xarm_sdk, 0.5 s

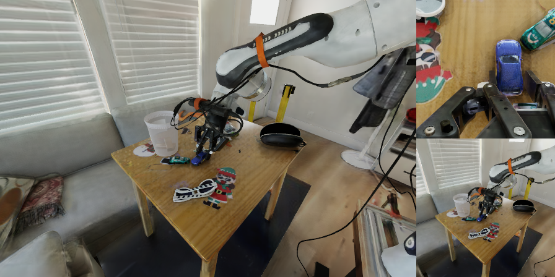R 663 134 17, 5 53 -85, 100 -10 0, 39. Camera 384 514 376, 48 -70 -52, -82 -57 1
arm.set_servo_cartesian([663.4, 134.3, 16.9, -180.0, -31.9, 84.5])
arm.set_gripper_position(378)

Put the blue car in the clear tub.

arm.set_servo_cartesian([663.4, 135.2, 30.5, -179.9, -31.9, 84.5])
arm.set_gripper_position(0)
